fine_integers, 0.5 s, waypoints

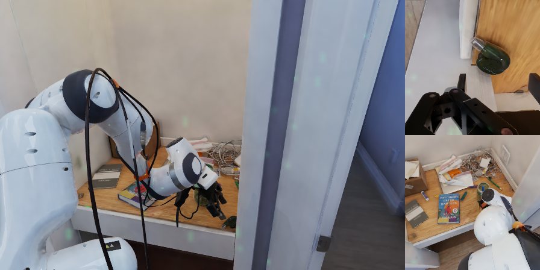R 590 28 77, 29 -43 -86, 88 47 7, 76. Camera -78 -345 761, 74 52 -43, 58 -82 0
58965,2774,7679,13715,22443,-3002,7590

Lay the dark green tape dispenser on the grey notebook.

61419,233,2006,12701,23021,-3597,7623
